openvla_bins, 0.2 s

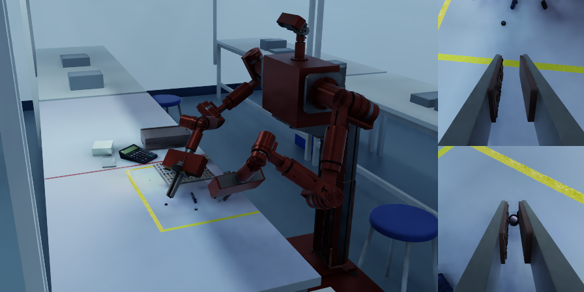R -181 178 1834, -37 86 -34, -85 -17 49, 9. L 10 173 1631, -34 45 83, 88 -16 45, 15. Camera 839, 0 -94 -34

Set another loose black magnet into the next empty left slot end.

109 115 160 124 132 130 5 128 128 128 128 128 128 40
